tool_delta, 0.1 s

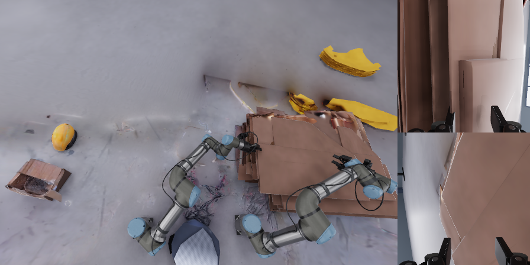R 955 1212 456, -48 50 72, 28 87 -42, 52. L 499 1360 575, 88 48 -3, 48 -88 -2, 42. Camera 1620, 3 88 47, 100 -3 0

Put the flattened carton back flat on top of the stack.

R500500500500500500500 L501491495504500500499
